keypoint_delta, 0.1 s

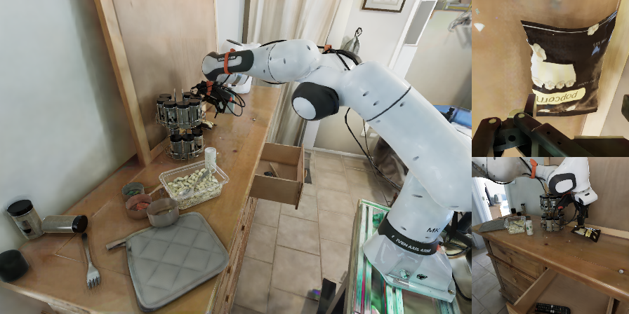R -122 412 1037, -35 92 15, -92 -37 10, 87. Camera 505, 3 53 85, 100 -5 0

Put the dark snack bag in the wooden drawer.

R495506502504501499495497498
